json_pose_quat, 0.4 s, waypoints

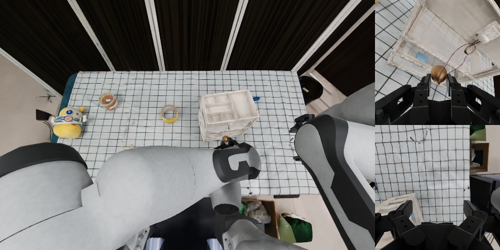R 338 -335 319, 1 -1 -100, -100 -2 0, 85. L 378 -147 142, 78 -13 -61, 35 -72 60, 26. Camera 160 10 874, 36 3 -93, 9 -100 0
{"right": {"position": [0.338, -0.335, 0.319], "rotation": [0.002, 0.715, -0.699, 0.005], "gripper": 0.085}, "left": {"position": [0.378, -0.147, 0.142], "rotation": [0.215, 0.845, 0.304, 0.383], "gripper": 0.026}}

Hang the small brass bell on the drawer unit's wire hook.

{"right": {"rotation": [0.002, 0.714, -0.700, 0.005]}, "left": {"position": [0.386, -0.154, 0.130], "rotation": [0.213, 0.846, 0.305, 0.383], "gripper": 0.000}}
